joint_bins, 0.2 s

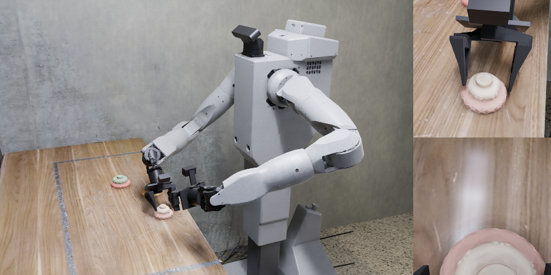R joints -41 -17 56 85 -2 -39 59, 555 165 39, -4 67 -75, 100 5 -1, 69. L joints 50 79 -71 -95 63 -10 57, 537 318 157, 20 -92 -34, -98 -21 0, 89. Torso joints -275. Base. Camera 1016 1689 903, -36 -87 -34, -92 39 0

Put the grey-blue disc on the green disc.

127 118 123 142 125 124 135 197 128 128 128 128 128 128 128 255 128 128 128 128
